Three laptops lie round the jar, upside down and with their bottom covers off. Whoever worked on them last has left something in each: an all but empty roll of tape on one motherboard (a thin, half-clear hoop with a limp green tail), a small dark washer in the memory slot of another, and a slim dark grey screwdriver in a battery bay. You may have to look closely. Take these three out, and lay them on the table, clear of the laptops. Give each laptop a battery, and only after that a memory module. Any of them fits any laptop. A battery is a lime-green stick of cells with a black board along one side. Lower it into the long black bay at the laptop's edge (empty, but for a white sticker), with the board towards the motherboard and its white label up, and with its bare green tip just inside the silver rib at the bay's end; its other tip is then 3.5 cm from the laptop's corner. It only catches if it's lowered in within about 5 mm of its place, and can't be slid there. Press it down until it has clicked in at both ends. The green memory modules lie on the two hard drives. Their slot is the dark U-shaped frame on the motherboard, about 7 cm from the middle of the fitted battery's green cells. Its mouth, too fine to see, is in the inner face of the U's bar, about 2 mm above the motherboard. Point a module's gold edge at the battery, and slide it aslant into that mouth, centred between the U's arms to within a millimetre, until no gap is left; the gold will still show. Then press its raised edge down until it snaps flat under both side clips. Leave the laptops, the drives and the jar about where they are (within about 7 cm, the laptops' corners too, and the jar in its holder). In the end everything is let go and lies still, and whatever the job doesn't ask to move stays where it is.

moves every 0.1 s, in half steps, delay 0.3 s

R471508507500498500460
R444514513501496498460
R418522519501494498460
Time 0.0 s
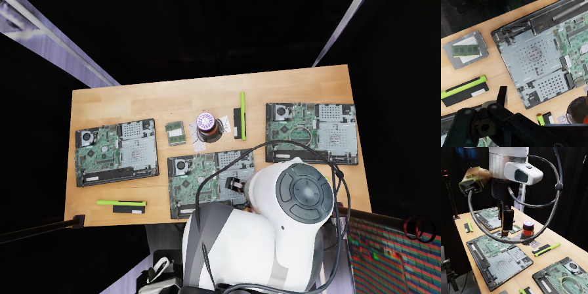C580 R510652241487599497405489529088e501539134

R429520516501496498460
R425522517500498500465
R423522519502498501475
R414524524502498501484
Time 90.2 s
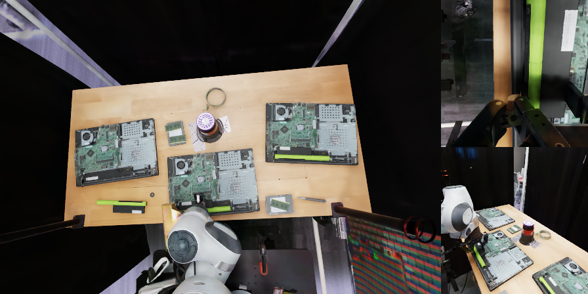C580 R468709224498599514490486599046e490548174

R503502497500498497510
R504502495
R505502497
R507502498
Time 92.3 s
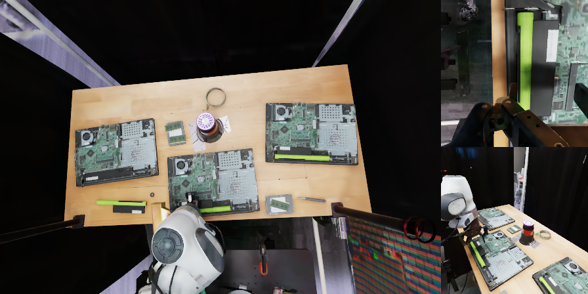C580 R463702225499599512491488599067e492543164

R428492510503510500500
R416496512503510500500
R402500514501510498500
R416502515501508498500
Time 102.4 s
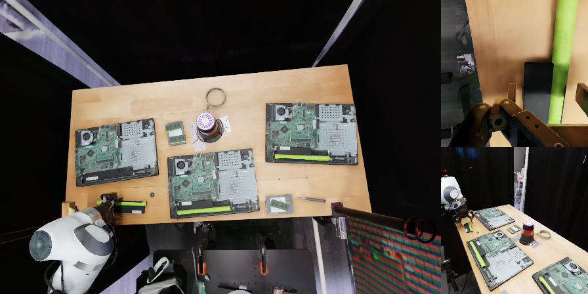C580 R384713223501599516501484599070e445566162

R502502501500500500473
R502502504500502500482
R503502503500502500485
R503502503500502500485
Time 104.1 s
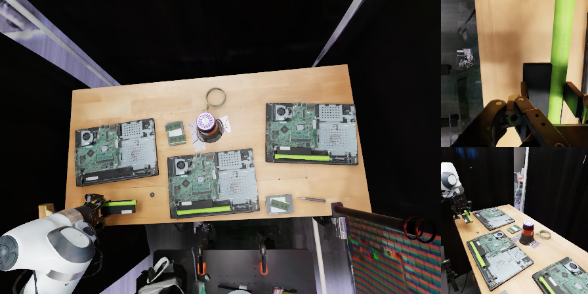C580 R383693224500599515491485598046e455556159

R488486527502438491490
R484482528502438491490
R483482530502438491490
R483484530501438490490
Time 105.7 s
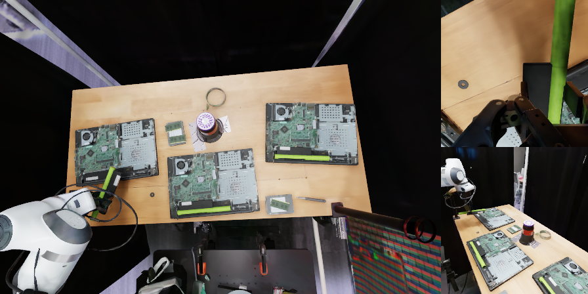C580 R382689235498599515406493533046e459557167

R475502536502438491490
R476502535503436490490
R473502535503436490490
R473504535503436490490
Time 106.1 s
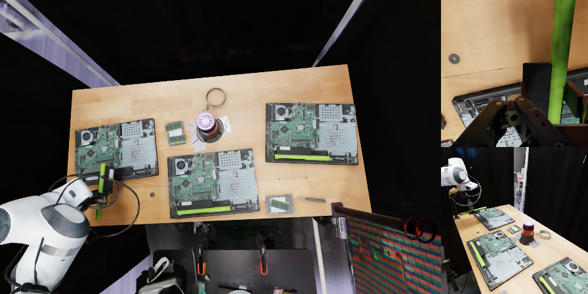C580 R381688238498599514400497505046e459558169

R471504534502438491490
R473506535502438491490
R471506534502438491490
R471506534503438490490
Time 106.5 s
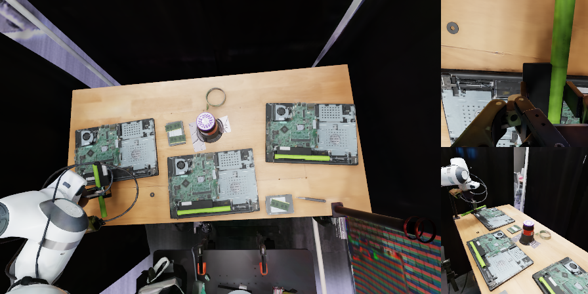C580 R380688241498599514403501477046e459559172

R471506534503438490490
R470506532503438490490
R470508532502438491490
R470508535504438493490
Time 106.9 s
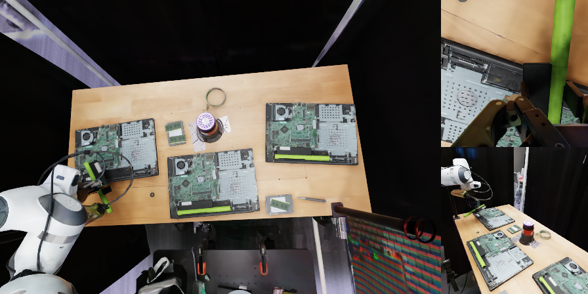C580 R378689244498599513413505450046e459561175

R470508535504438493490
R470508535504438493490
R471506534502438491490
R471506534502436491490
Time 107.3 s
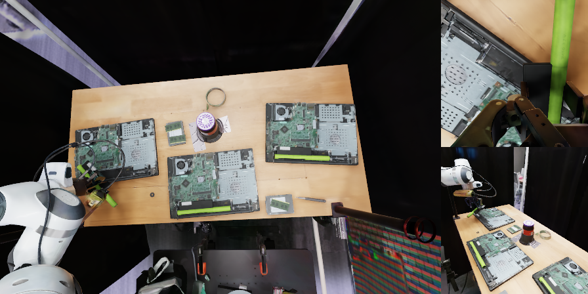C580 R376689246498599513428507431046e458563177

R470506535504436493490
R470506535504438493490
R469508534504438493490
R469508534504438493490
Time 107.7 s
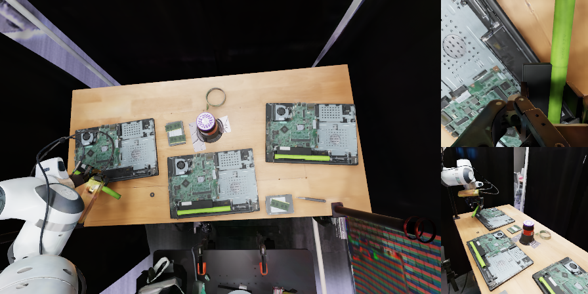C580 R374690249498599512455510411046e458565181

R469508534504438493490
R469508534504438493490
R470518532502446494490
R473530529502454494490
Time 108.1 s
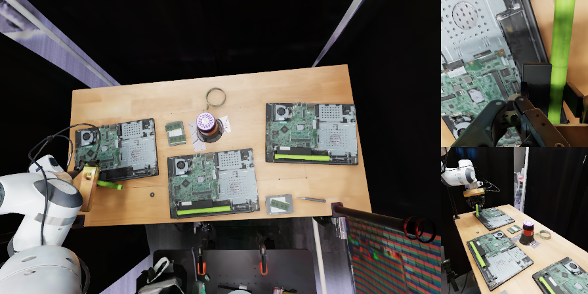C580 R372691252498599512482512402046e458567184

R476542525503468497490
R479546522503478497490
R479540519503486500490
R479532519503490503490
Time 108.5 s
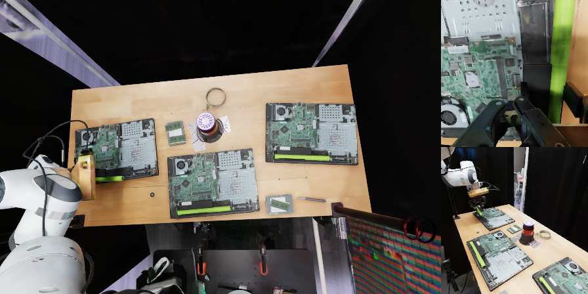C580 R370693254498599512506512401046e457570186

R476526519505492504490
R478522520505492504490
R478518520505494504490
R478518520505494504490
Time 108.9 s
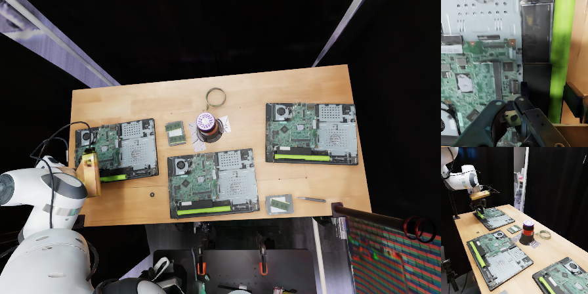C580 R370698254500599511511511401046e456574188

R478520520505494504490
R479518519505494504490
R479516519506494505490
R480514520506494505490
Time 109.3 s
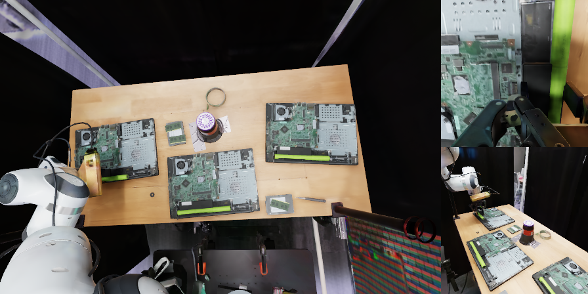C580 R370701254500599511511511401046e455575189

R480510520506494505490
R482508521505494504490
R483506520505494504490
R482504519505494504490
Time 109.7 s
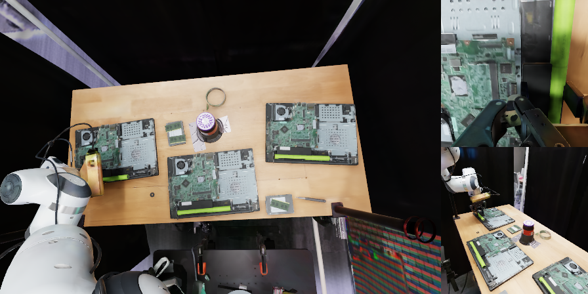C580 R370702254499599511511511401046e455576190

R482504519506494502490
R482504519506494502490
R481504516505496504490
R487506510
R490504505
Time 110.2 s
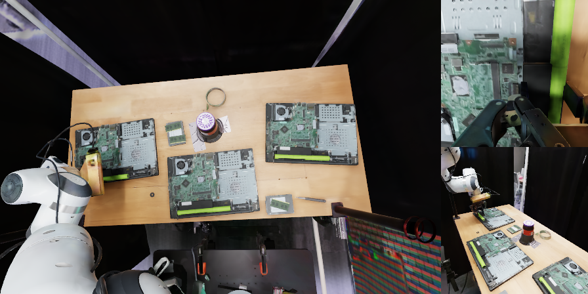C580 R370703255499599512512512401046e455577190

hold
hold
R501496498
R503496497
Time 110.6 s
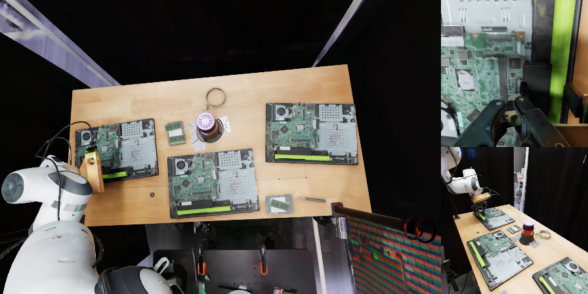C580 R368704257497599513513514402046e454578191

R504498498
R504498498
R504498498
R504498498
R503498497
R503498497
R503498497
R503498497
R504498498
R504498498
R504498498
R504498498
R501500498
R500502500
R500506500
R500510500
R500516500
R499520502
R497526503
R496530505
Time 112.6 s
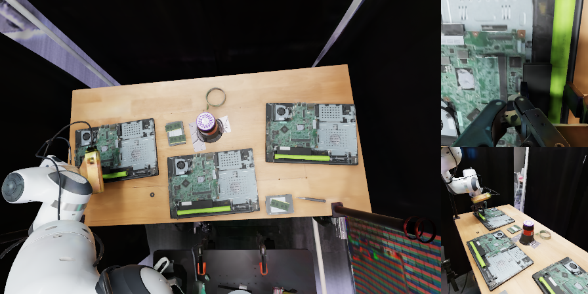C580 R367704257497599513513513402046e454579191

R496532505
R496532505
R497534503
R497536497
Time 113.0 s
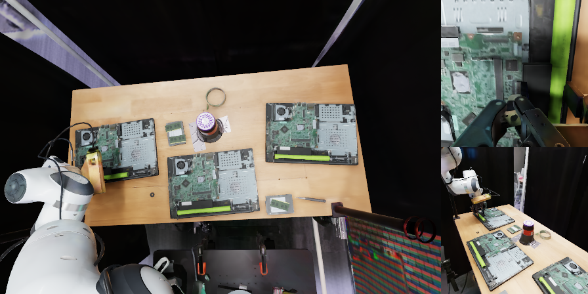C580 R368706256498599512514513402046e454579191

R497540495
R498540493
R501544490
R502548488
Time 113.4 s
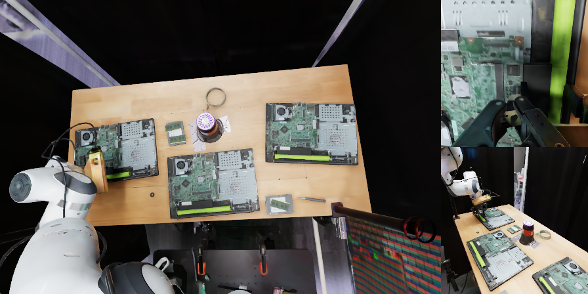C580 R369707256497599513514513402046e454580192

R502548488
R502546488
R495524496
R489500504
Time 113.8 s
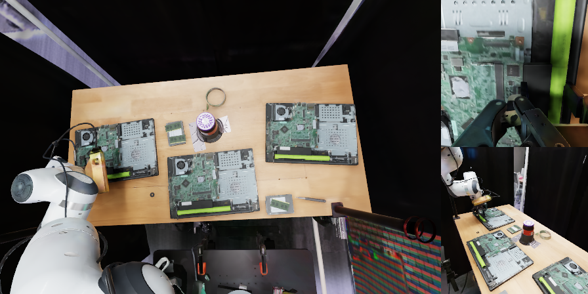C580 R369708256497599513514514402046e454580192

R489500504
R489500504
R489500504
R489500504
R489500504
R489500504
R490500502
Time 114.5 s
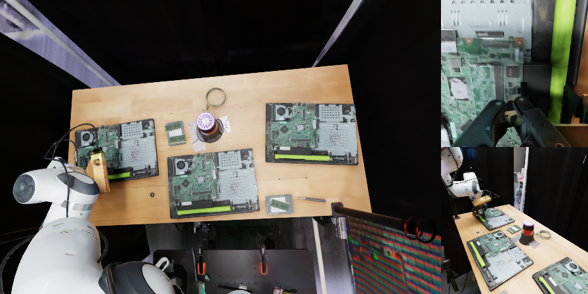C580 R369708256497599513514514402046e454580192

R493502502
R494500500
hold
hold
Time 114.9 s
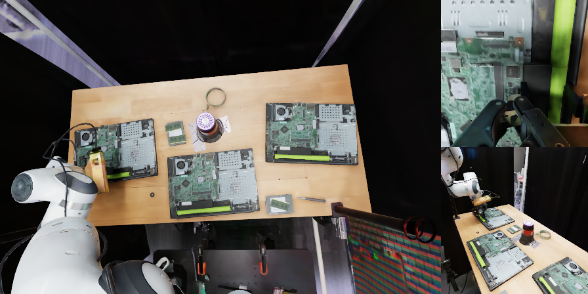C580 R368708256497599513514513402046e453581192

hold
hold
hold
R503492500
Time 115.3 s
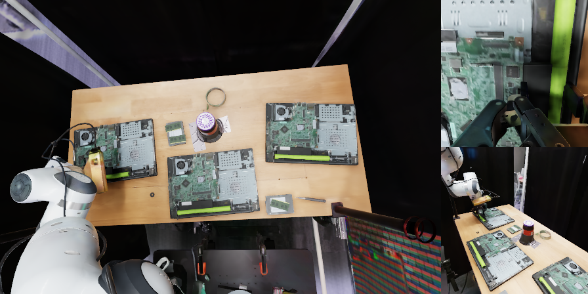C580 R367708257497599513513513402046e453581192

R503484500
R501476498
R500470500
R496464499
R490462499
R491464498
R495468496
R500472497
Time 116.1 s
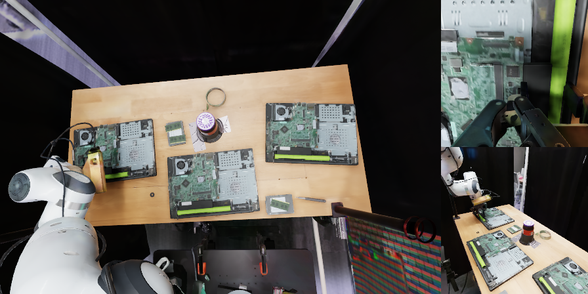C580 R367708257497599513513513402046e453581192

R503476497
R508480496
R512488492
R512496492
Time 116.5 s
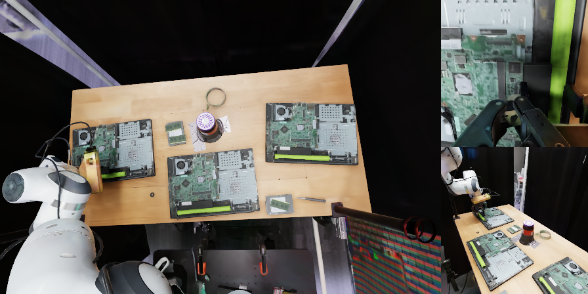C580 R365705257497599514513514402046e453581191

R511500491
R511502491
R508502494
R505500497
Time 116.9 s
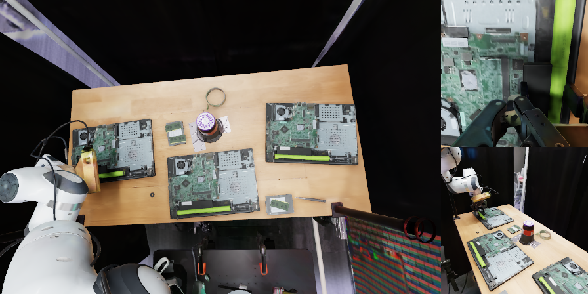C580 R365703257497599514512514402046e453580191

hold
hold
hold
hold
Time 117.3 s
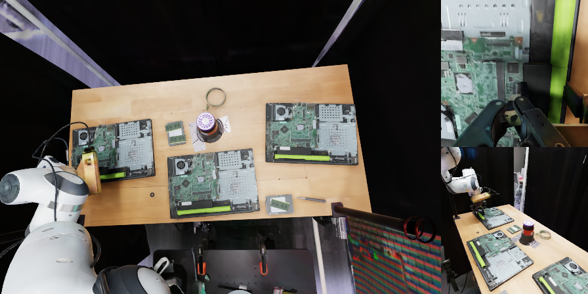C580 R366703256498599513513513402046e453579191

hold
R496502502
R496502502
R496502502
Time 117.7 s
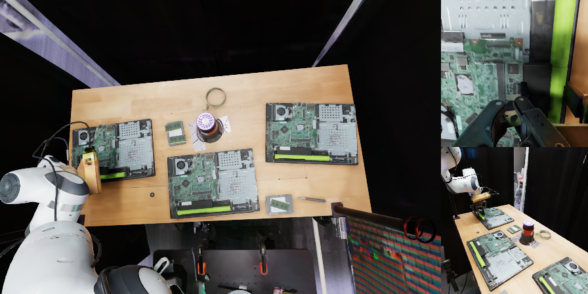C580 R366703256498599513513513402046e454579191

hold
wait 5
R493504502
R487504502
R482504503497502500490
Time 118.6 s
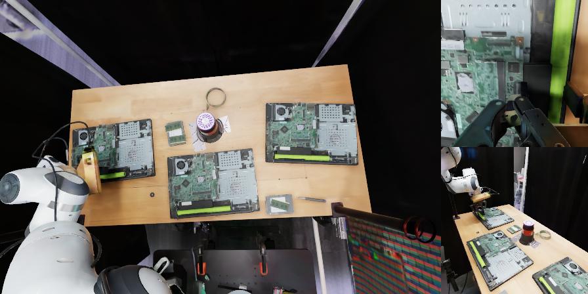C580 R366703256497599513513513402046e454579191

R482504503
R485506505
R490506505
R493506505
R493506505
R493504505
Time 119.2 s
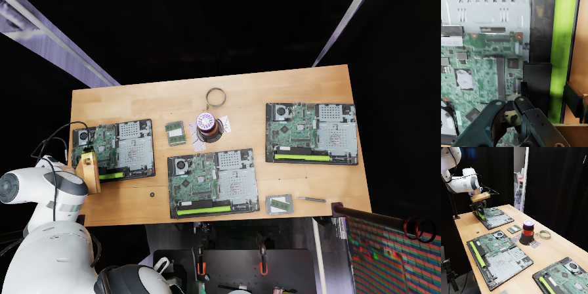C580 R365703256496599512512513402046e453579191

R493504505
R496504502
R497502500
hold
hold
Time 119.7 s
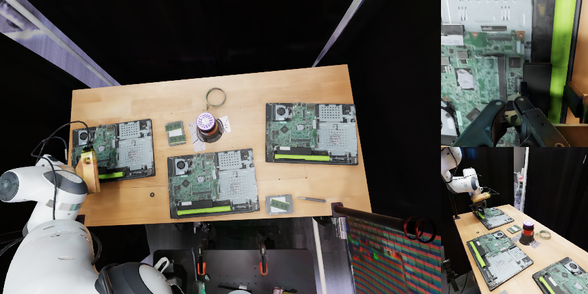C580 R364703257497599512512512402046e453580191

hold
hold
hold
hold
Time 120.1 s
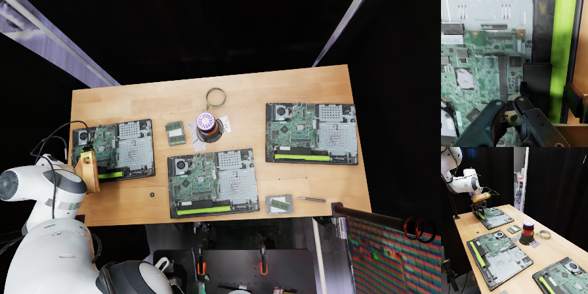C580 R363704257497599512512512401046e453581192

hold
R502500501
R500502503
R500506503
R500510503
R500516503
R499522504
R499524504
R498526506
R496526505
R495526503
R494530498
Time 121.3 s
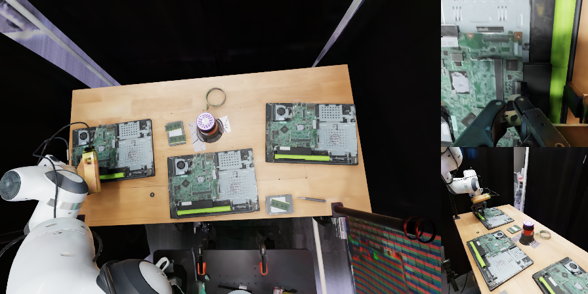C580 R364706256498599511512511401046e452582192

R495530496
R497534495
R501540493
R501544490
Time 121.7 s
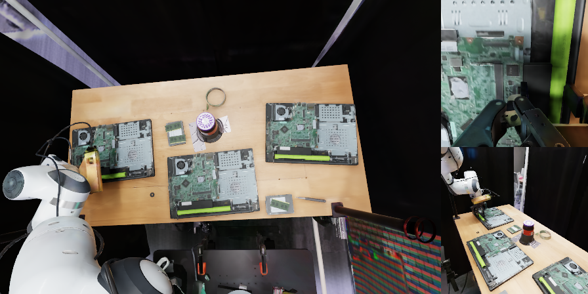C580 R365707256498599511512511401046e452583192

R503548487
R503546487
R505540488
R498520493
R492500501
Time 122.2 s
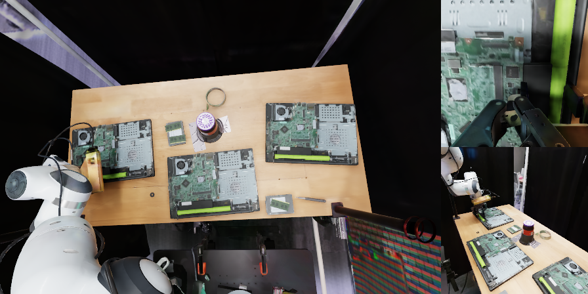C580 R365709256498599511512511401046e452583192

R493500499
R493500499
R493500499
R493500499
R493500499
R493500499
R493500499
R494500500
R496500502
R497500503
R497500503
R499500504
